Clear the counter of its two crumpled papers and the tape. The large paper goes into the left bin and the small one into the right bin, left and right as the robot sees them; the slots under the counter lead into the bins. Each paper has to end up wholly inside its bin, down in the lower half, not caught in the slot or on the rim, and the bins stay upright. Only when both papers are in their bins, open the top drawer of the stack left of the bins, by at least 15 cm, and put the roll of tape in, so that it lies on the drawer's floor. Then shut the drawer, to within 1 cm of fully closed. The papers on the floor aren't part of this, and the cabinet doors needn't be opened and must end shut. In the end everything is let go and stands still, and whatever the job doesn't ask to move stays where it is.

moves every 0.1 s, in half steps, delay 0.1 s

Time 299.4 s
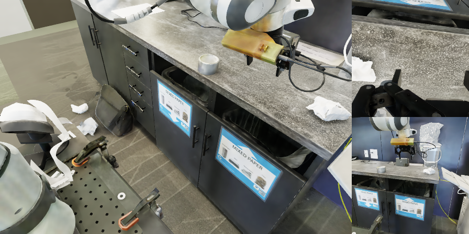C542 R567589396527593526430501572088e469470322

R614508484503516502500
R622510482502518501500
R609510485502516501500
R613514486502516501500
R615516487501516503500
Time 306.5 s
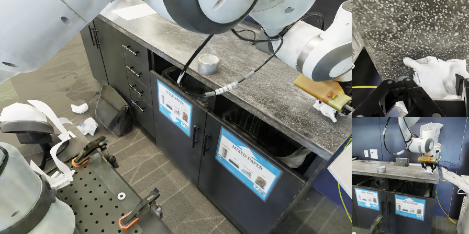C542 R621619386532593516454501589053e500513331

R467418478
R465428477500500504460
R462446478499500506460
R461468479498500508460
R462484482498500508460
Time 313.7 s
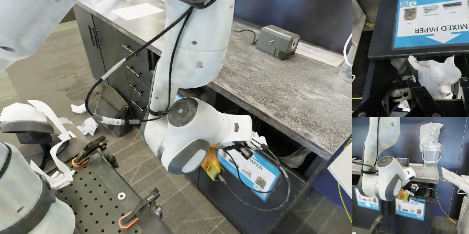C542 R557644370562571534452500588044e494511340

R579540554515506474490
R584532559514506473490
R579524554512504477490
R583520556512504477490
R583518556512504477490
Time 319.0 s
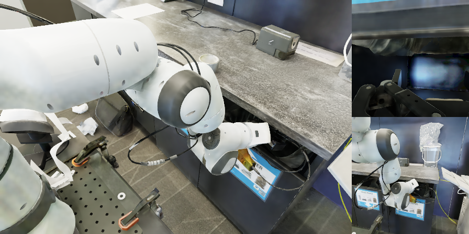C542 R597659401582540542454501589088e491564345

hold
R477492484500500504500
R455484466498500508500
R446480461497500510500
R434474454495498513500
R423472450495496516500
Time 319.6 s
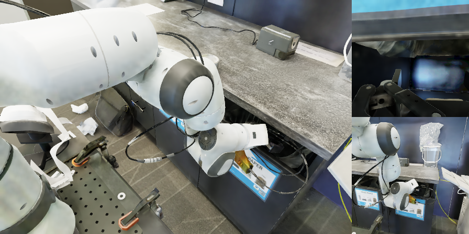C542 R592658395581543540455502589088e493557346

R414468444496496519500
R429474455497498517500
R426474452498498520500
R423476450497500521500
R417474444495500525500e501400498
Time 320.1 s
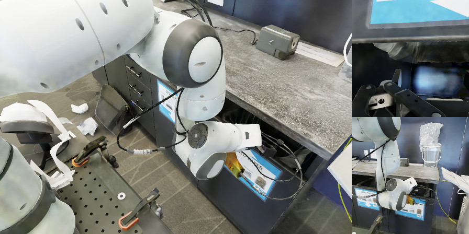C542 R580655386577551538454503589088e495542347

R433478456497500521500
R432474455498498522500
R430474454497500524500
R423474445495500527500
R440478455497500524500
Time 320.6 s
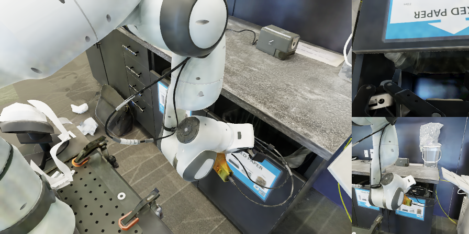C542 R567652377570562534454503589088e495527346

R440464460503504534460
R440450464509510543460
R451432478518514548460
R460418493524518549460
R473410507530520548469
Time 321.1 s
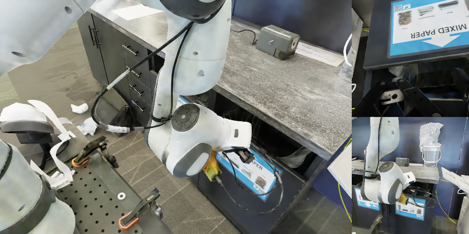C542 R555645372556575535459489591056e494510339

R480410514531522546479
R486412515532524544489
R489414514532524544500
R491416518532524544500
R494416518530526543500
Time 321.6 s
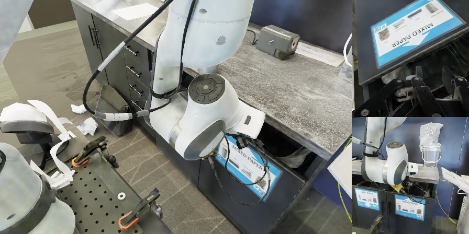C542 R549631376538582544478462590035e493491319

R496418526526530543500
R497418533524532542500
R493420554517534542500
R492420568514536543500
R494430576506536541500
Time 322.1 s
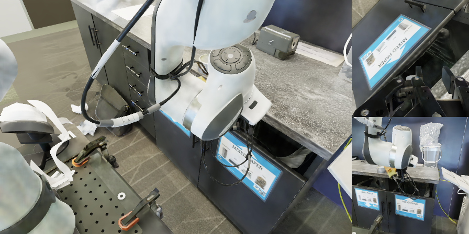C542 R542618385521584550505448585035e489482302

R501436580500534535500
R513444575499534530500
R520446579495534527500
R523446583495534527500
R524446584494534526500
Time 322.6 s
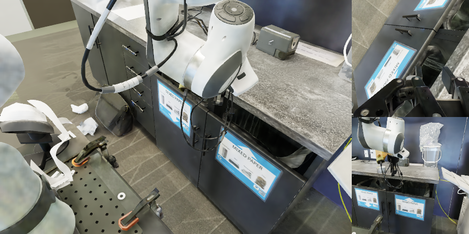C542 R533611399508589545527455585035e485478302

R525444591495534525500
R524442593495536525500
R524442593496536526500
R523442595495536527500
R523442598495534527500
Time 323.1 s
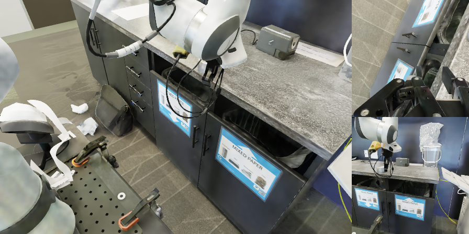C542 R527605414498592538545467583035e483477309

R523442598495534527500
R526446601494536529500
R530454599496536530500
R535464593497534528500
R545476573501528522500
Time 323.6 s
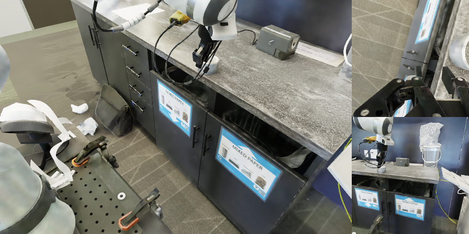C542 R521597428487594532560481578035e482478317

R555492563501528522500
R562502556498530522500
R563506554498530522500
R563506554499528521500
R560502547501524517500
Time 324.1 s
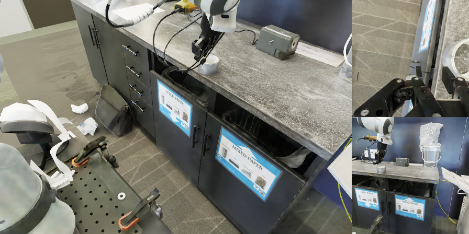C542 R521597435479593531569491572035e485482321

R562502541501524514500
R562504537501524514500
R561504534499524513500
R562506532499522513500
R560506529500520512500
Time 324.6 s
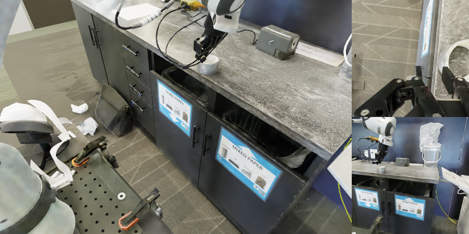C542 R522598439474592531573497569035e488487324

R557504525501518510500
R556502519501518505500
R555500517501516503500
R554498516501516503500
R553496513501516503500
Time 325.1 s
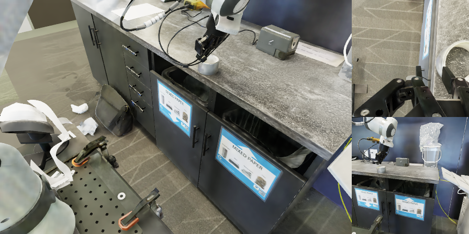C542 R524599441472591531574500567035e490490326

R548494512502514501500
R541492513502510501500
R528490512503506499500
R515490509
R504492505
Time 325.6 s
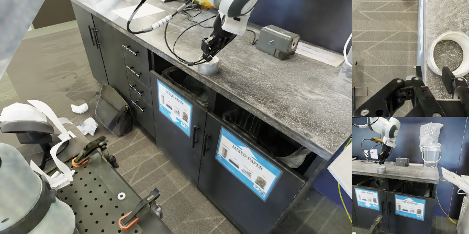C542 R530599442473591533578500562035e492492326

R497496501
R497498498
R498500496
R499500495
R500500493
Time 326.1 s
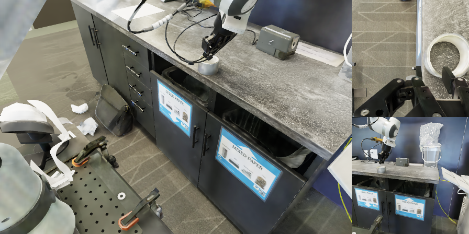C542 R530599443473591533578500562035e491492327

R500500493
R499500495
R499498495
R499498495
R499498495
R499498495
R499498495
R499498495
R500498496
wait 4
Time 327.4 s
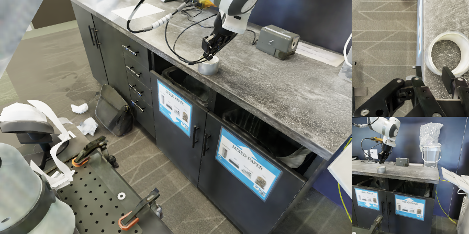C542 R530599442474591533578500562035e491492327

hold
R495524516
R489546531
R485566540
R483578548
R483582548
R489578547
R494572545
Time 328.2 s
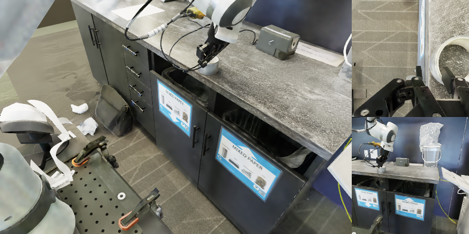C542 R525608446474591533578500563035e492495330

R500500500
R500500500
R502492492
R504492493
R500494496
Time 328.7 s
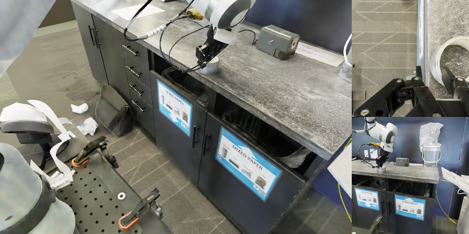C542 R526608445474591533579500562035e492495331

R497496498
R496500500
R496500500
hold
hold
hold
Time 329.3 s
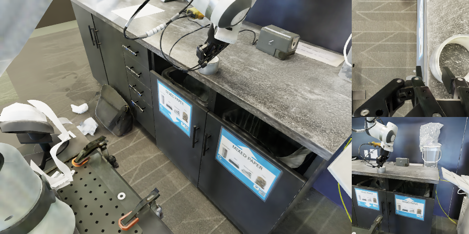C542 R526607445474591533579500562035e491495330

hold
hold
R499500513
R501500526
R502504536
R504508544499498502500
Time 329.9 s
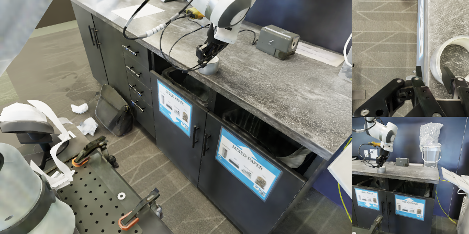C542 R525607446474591533578499563035e491495331

R504522540
R506534534
R505546526
R506550522
R508550521
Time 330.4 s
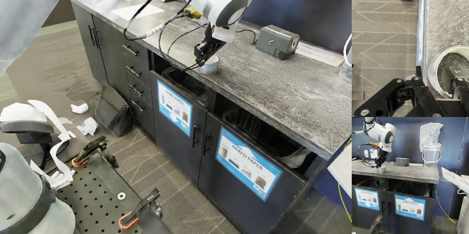C542 R524609449473591532577500564035e491497334

R510548522
R511546525
R510546527
R511538525
R512530523
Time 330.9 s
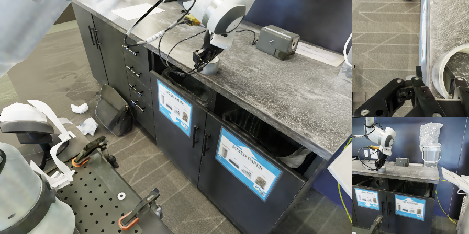C542 R523615450472591532577502563035e492500335

R516522521502502497465
R517518519502502497465
R515518518502502497468
R511518516499502497478
R507516511499500497488
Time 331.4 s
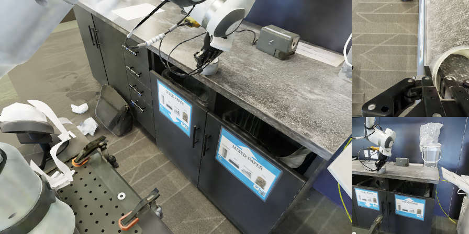C542 R524616451473590533578501563011e492502336

R504516505498500499489
R502516501498500499489
R501516498497502501489
R500516496
R500516496
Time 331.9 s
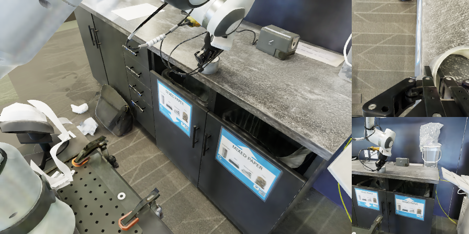C542 R525616453473590533578500563011e492503337

R499516495
R499516495
R497494493
R495472492
R493454489
R491436488
R489438487
R486448485
R485462482
R483474481497502505490
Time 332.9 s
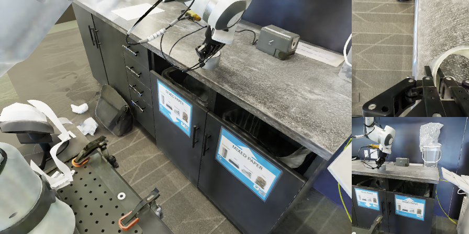C542 R525610454475591533577498563011e491500337

R485480482
R489488484
R493492489
R496496495
hold
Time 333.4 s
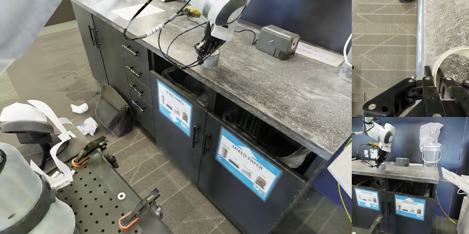C542 R524608451473591533578501563011e491498335

hold
R501502505
R502502504
R502502504
R502502504
R502502504
R502502504
R502502504
R502502504
R502502504
R502502504
R502502504
R502502504
R502502504
R502502504
R502502504
R502502504
hold
R502514504
R502526504
R504536505
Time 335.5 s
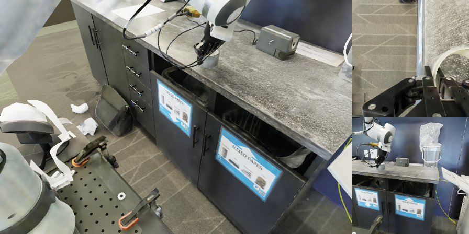C542 R523609451473590533578501562011e491498335

R507540504
R507532504
R507528504
R507522504
R507520504
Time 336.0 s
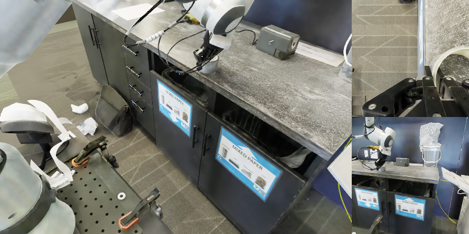C542 R523614451472590533579502561011e492501336

R507516504
R507512504498496496490
R507508504498496496490
R506506501498496496514
R504506500498496496514
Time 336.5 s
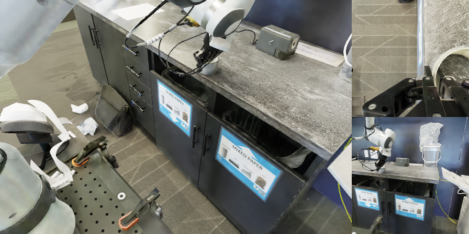C542 R524616452472590534579501561011e492502337

R504506498499496497514
R504506498499496497505
R504506498
R504504498
hold
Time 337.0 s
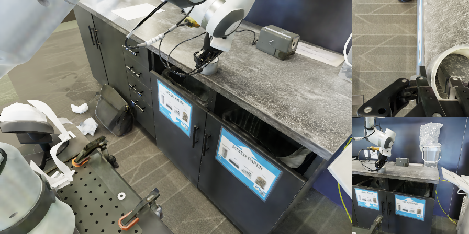C542 R524616452473590533578501562024e492502337

hold
hold
hold
hold
R498506499
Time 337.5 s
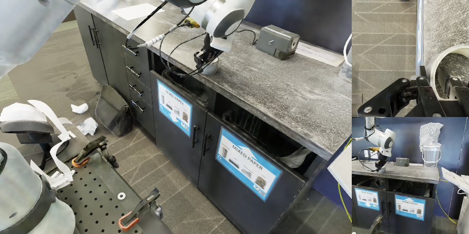C542 R524617452473591533578500563024e492503337

R497512501
R496514502
R498510503
R501506503
hold
hold
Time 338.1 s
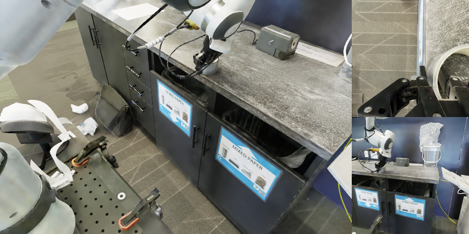C542 R524618452473591533578501563024e492504338

R502500501500500500476
R501500503500500500476
R499500502500500500479
R500500500500500500488
R498500499500500500488
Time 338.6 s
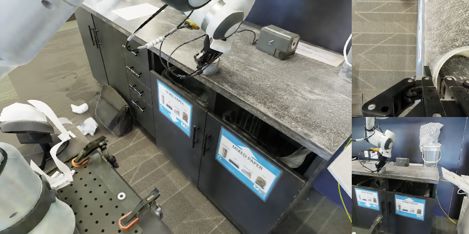C542 R524618452473591533578501563012e492503338

R498500499500500500488
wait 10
R495472497
R490444497
R478426494496492491490
R465414488491482483490
R452428479485472475490
R445446472481466470490
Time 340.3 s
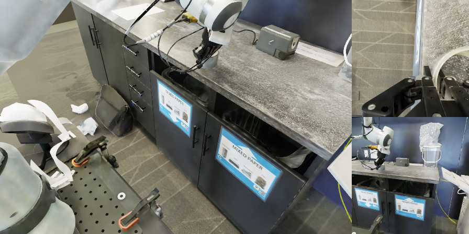C542 R521610454477592531573496568012e489499339

R446466466478464466490
R450476463478464463490
R454482463479464462490
R458482466479464462490
R457482470481466461490
